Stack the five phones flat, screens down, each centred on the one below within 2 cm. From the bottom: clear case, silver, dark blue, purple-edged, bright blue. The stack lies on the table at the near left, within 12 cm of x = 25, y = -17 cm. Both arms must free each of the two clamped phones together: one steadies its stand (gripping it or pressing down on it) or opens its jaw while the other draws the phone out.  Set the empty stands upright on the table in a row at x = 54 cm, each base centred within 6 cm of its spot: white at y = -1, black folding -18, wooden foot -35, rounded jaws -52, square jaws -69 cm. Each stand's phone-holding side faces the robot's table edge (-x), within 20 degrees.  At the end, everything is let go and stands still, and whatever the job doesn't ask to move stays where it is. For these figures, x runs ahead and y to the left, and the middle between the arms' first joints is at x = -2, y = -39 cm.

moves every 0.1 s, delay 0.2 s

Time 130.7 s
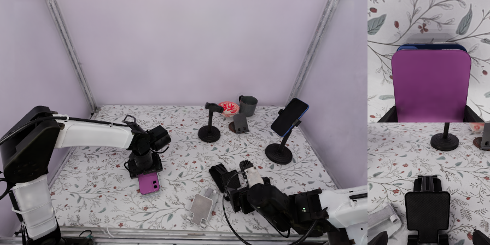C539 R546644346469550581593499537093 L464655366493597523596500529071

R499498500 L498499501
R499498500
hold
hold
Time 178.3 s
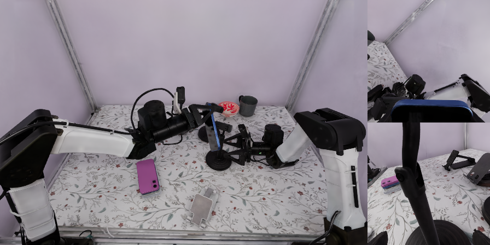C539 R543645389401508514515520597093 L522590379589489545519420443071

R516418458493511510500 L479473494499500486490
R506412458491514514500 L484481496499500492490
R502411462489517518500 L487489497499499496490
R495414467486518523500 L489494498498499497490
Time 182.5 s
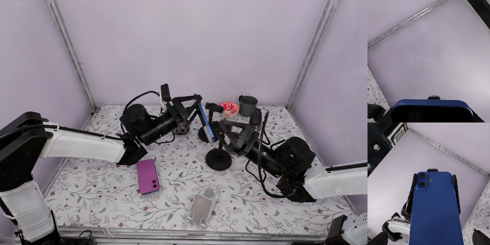C539 R524586358420467550501582557093 L514579376584470545498416446071

R480503515498501498500
R482505514498501497500
R488508510498501497500
R492508506498501497500
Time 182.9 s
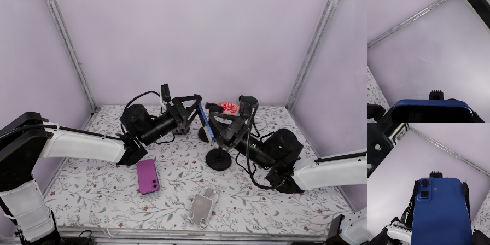C539 R518583362420466550501582557093 L514579376584470545499416446071

R494509503498500498500
R494509502498500498500
R494509502498500498500
R494509502498500498500
R494508501498499498500
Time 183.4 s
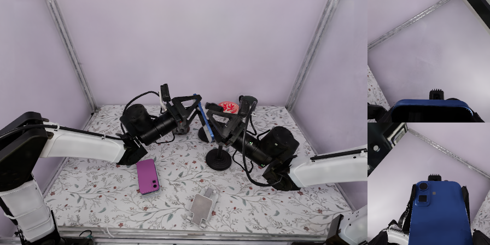C539 R517583364421466551502582557093 L514579377584470546499415447071

R495507500 L500498499
R498503500 L500497499
L500497499
R501498500 L500498499
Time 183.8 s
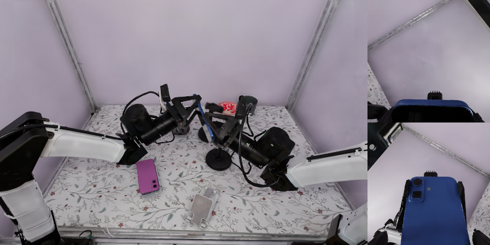C539 R515585364420469552504583555093 L513580377584471546500415447071

R501498500 L500498499
R501498500 L500498499
R501498500 L500498499
R501498500 L500498499
R501498500 L500498499
R501498500 L500498500
L500498500
L500498500
R501499499500500500461 L500498500
R501499499500500500461 L500498499
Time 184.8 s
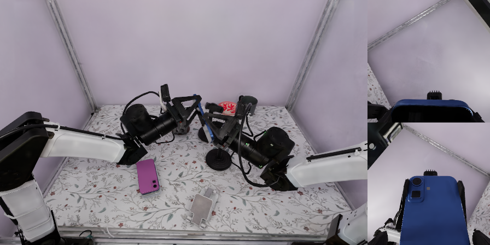C539 R515585364420469551503583555093 L514580377584471546500415447071

R501499499500500500475 L500498500
R501496499501500501485
R501497499501500501485
R501496499501500501485
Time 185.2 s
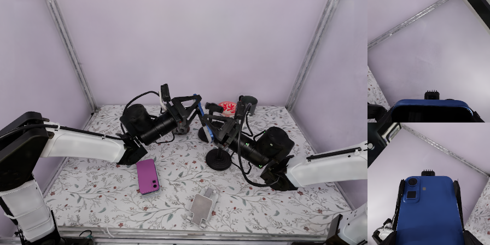C539 R515586364420470552504583555071 L514579377584470545499416447071

R501497499
R501497499
R501497499
R501497499
R501497499
R501497499
R501497499
R501497499
R501497499
R501497500
R501497499
R501497500
R501498499
R501497499
R501498499
R501497500 L500500500500500501524
R501498500 L500500501500500501524
L500501501500500501520
L500503500
L500504500
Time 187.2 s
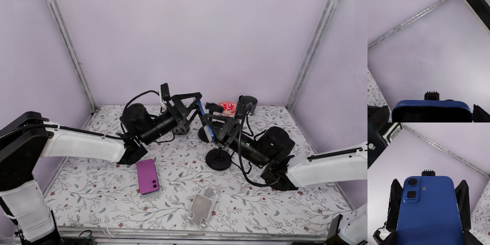C539 R515585364420469551504583555071 L514578377584469545498416446093

L500504500
L500504500
R500502500 L500503499
R500502500 L500502499
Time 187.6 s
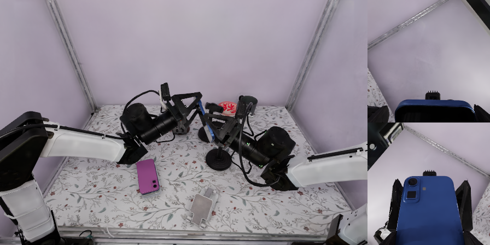C539 R516585364420469551503583556071 L514579377584470545499416446093

R499502500 L491505494
R500502501 L482508489
R500502501 L465513483500498500500
R500502501 L450511478500496498500
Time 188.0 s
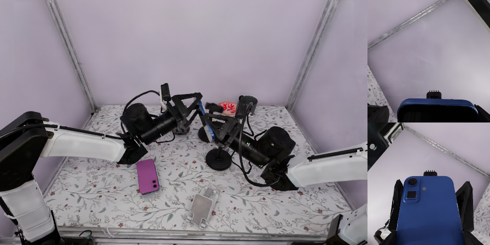C539 R516585364420469551503583556071 L513580377584471545500415447093

L448492486499491499500
L451470496499486499500
R496509504498504498490 L461447506498484500500
R492517508497508496490 L467446512494482504500
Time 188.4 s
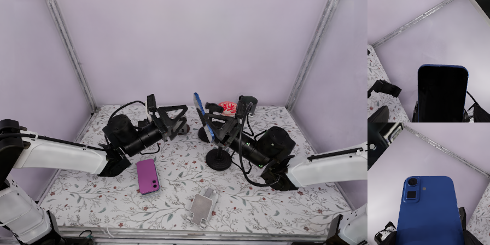C539 R516585364420469551503583556071 L501583371583474549504414449094

R474536511492512489490 L477461517492485506500
R458553514489514482490 L483476518491488508500
R443564516487516473490 L490502516492492508500
R438569517486517465490 L496515513493495508500
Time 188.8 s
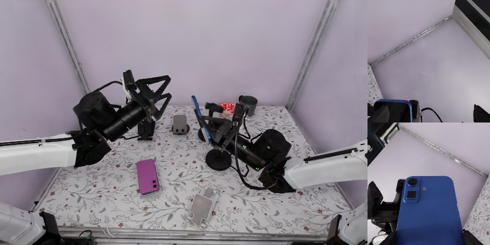C539 R512589364421473555507585553071 L491561371575470559507415448094

R441570517488518460490 L499514508495497505500
R446571516489518455490 L499508506497498503500
R455573513492517452490 L498503505
R463574510494516448490 L498500504
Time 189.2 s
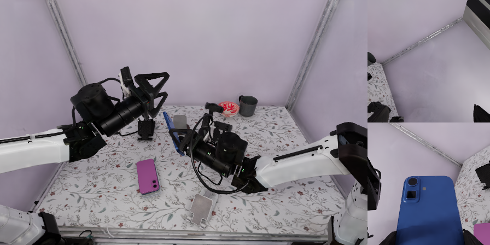C539 R490603366423499564533585541071 L490563373574479564515412454094

R472573506497514446490 L498498503
R477570503500513444490 L499497502
R484568499503511443490 L500497501
R491567497506509442490 L500497501
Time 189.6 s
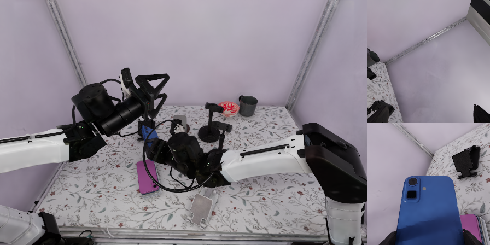C539 R472617368436529571566568532071 L490564374574481565517412455094

R499569493507506442490
R504570492507504443490
R514568494506504453490
R522565497506503463490
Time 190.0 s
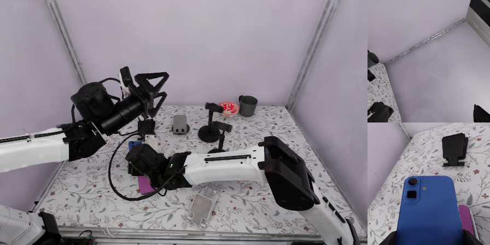C539 R459632366455549574589535531071 L490563374573480565516412455094

R529552500505504473490
R525535504505504482490
R521521504505504487490
R520517505504504488490
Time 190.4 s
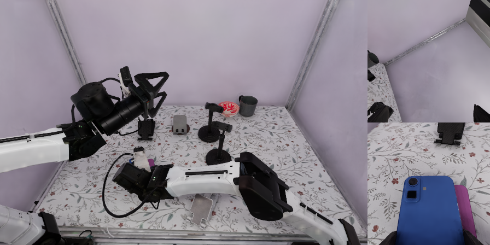C539 R458649363468558574594511533071 L489563374573480565516412455094

R518513505504504489490
R517512505505504490490
R516512504505504490490
R516512504504503490490
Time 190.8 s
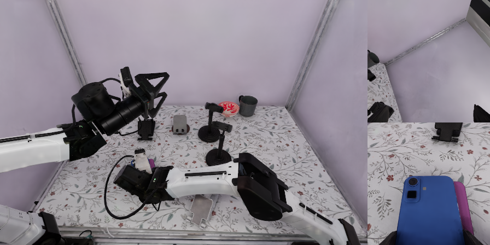C539 R460651363469559575594508532071 L490563375573481565517412455094

R515512504504503490490
R514511503502502491490
R510508501501502493490
R507504500501501496490
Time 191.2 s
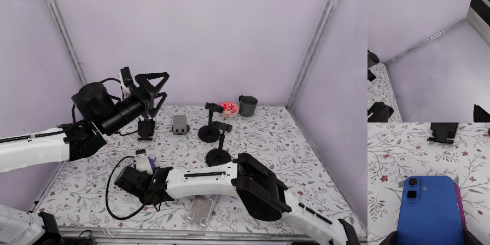C539 R462652364473558577595503531071 L490563375573481565517412455094

R503503499
R501503499
R501503499
R500503499
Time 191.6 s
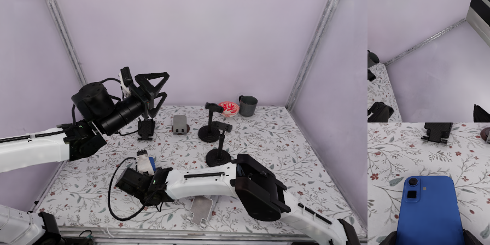C539 R464653364477557579596499529071 L490563375573481565517412455094

R501503499
R501503499
R501503499
R500502499
R500502499
R500503499
R500502499
R500502499499500500524
R500502499499500500524
R500502499499500500520
hold
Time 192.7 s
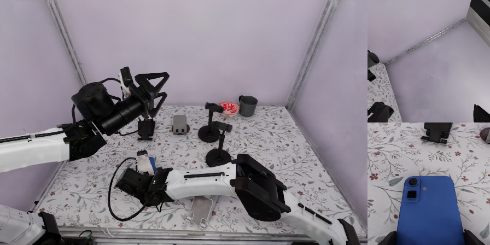C539 R464653364477557579596498529083 L490563375573481565516412455094

R498499500
R497499500
R497499500
R497499500
R498490497
R499480495
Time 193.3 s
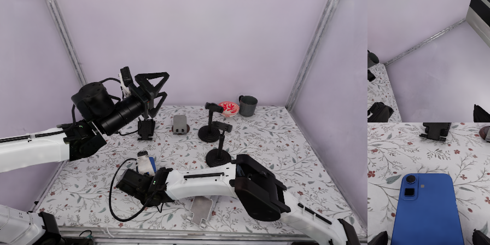C539 R464654364478558578596497529093 L490563375573480565516412455094

R501465493501500502500
R502450492502501502500
R509430491507501503500
R517411492512502505500
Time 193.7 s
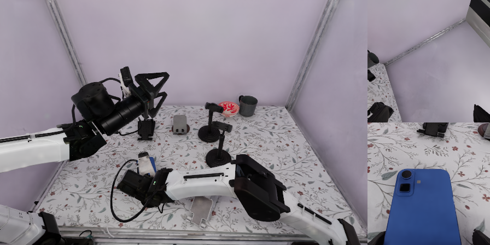C539 R466655363480560578596494529093 L490563375573480565516412455094

R534406499517504507500
R549410507521505507500
R557429515522505508500
R558443519523505509500
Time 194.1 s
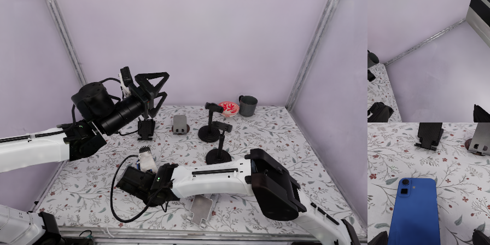C539 R472641360481555581595491529093 L490563375573480565516412455094

R556458524522505511500 L500506497500497500500
R555464527522506513500 L500512494500494500500
R552470527520505514500 L506529479501494501500
R549474525519504515500 L514549464502495504500
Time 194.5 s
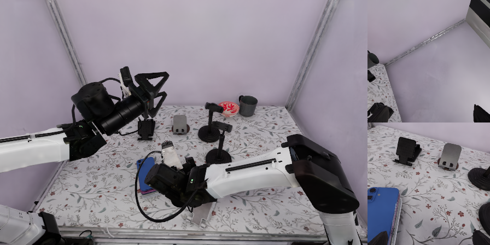C539 R492634363482542589596486525093 L489562375572480566516412455094

R546480523517503516500 L518567454503495514500
R545485522516502516500 L516567452505493522500
R548494522514501516500 L512566457507490531500
R551501522512500515500 L510570460507488538500
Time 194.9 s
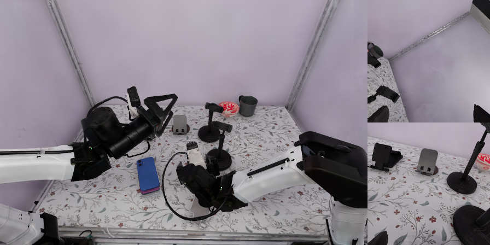C539 R510638369484530594597487521093 L496575363573483567521413455094

R551507522510499515500 L509579464506488545500
R549514521509499514500 L508591466505487551500
R535512516507498512500 L507598468505488554500
R523505511507498510500 L506595468506488553500
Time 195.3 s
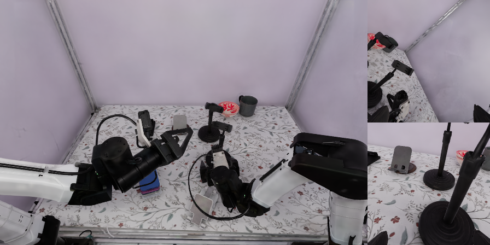C539 R531646375487524596598490515093 L502590347572498569545426451094

R505488507507496511500 L505589468506490550500
R496481504507496510500 L503586468507490548500
R495483502506497508500 L499585470507492546500
R496487501504498505500 L496584471508493543500
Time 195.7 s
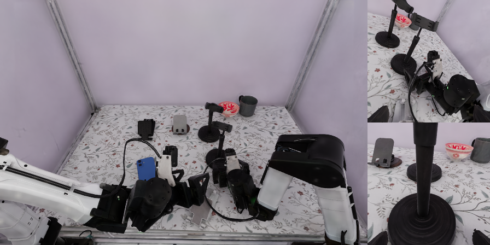C539 R540653378487521597599494514093 L510616334562527573576456451094

R497490501503498504500 L490567479507494534500
R498492501503498503500 L486550486507495526500
R498493501502498502500 L482526496506495517500
R499494501 L483509502505496510500
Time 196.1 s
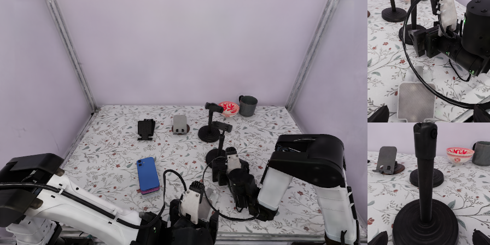C539 R539651379486518597599498515093 L515640324548544576587488452094

R500497501 L485503503505496507500
R500498500 L486502503504497506500
R500498500 L487501503504497506500
R500498500 L487501502504498506500
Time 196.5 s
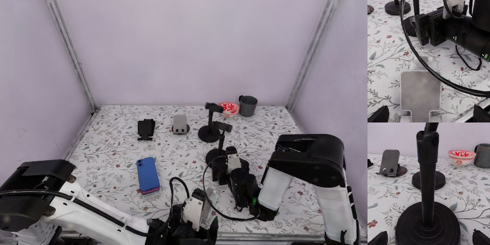C539 R539650379484517597599498517093 L514644323544546577588495453094

R500498500 L489501502504498505500
R500498500 L492501501503499504500
R500498500 L495501500
L497501500
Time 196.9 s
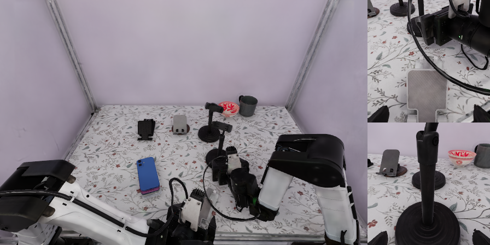C539 R539650379484517597599498517093 L512644324541545579589499454094

hold
hold
hold
hold
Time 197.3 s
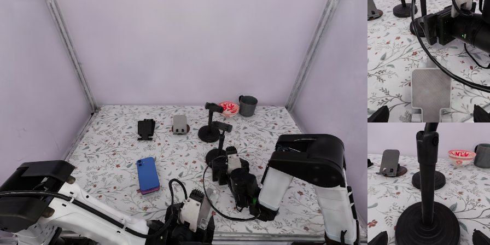C539 R539650379484517597599498517093 L510644324540545580589502455094

hold
hold
hold
R498502506500500500468 L503504505500501500500
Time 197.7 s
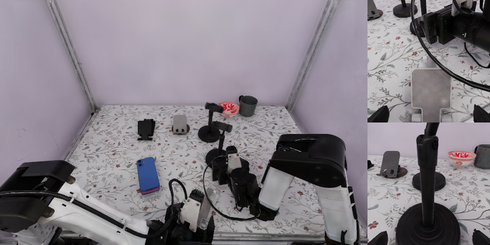C539 R539649379484516597599499517093 L510644324540545580589502455094

R495502512500499500468 L506508510500502501500
R492502519500499501480 L509512516
R488502525 L511518521499502502500
R487506527 L511523525498502502500
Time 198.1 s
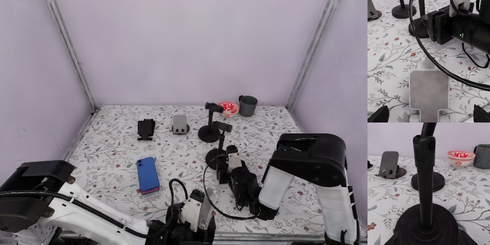C539 R539649380484516597599500516062 L512643324541544580589501454094

R489513526499498498500 L512524525498502502500
R492517523498498496500 L512520521498502500500
R493517520498499496500 L511518518498502500500
R494513513498498497500 L509513511498503499500
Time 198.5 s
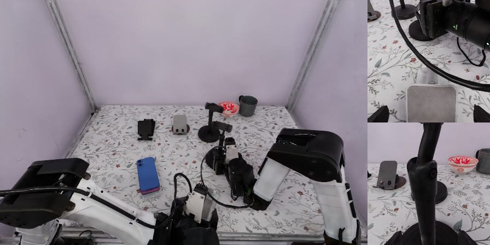C539 R537647388484514598599503515062 L514647331539544581590502456094

R494511507499498497500 L507509506498503499500
R495511503499498497500 L506506503498503500500
R495511502499499497500 L504507501498503501500
R495510502 L502507502498502501500
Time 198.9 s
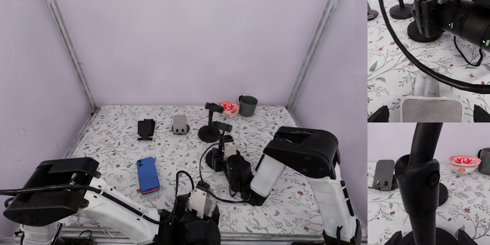C539 R537648392484514598599502516062 L516649334539543581590501456094

R495509502 L502508502498502501500
R496508502 L502507502
R497505501 L501506502
R498501500 L500504500
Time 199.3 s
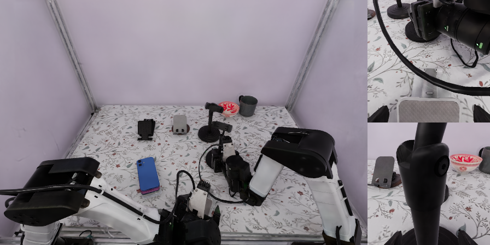C539 R537650392484515598599500516062 L517650335540544580589501455094

R498499500
hold
hold
hold
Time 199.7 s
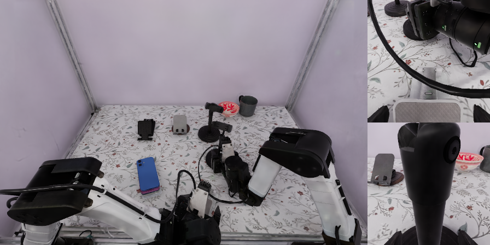C539 R536651393484516598599499516062 L517651335541545579589501454094

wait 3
R500500500500500501460 L499499500500500500460
R500500500500500501460 L499499500500500500460
R500500500500500501460 L499499500500500500470
R500500500500500500477 L500499500500500500485
R501500500500500500483 L500499500500500500485
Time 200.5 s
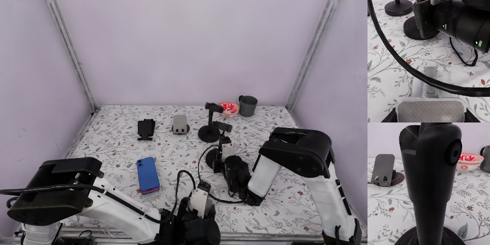C539 R536651393484516597599499516020 L517651335541545579589501454065

R501500500500500500484 L500499500500500500485
R500500500500500500484
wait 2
L500491500
L500482500
R500494500 L496471504
R500488500 L492460507500499500490
R494474498499496500490 L478449521500496499490
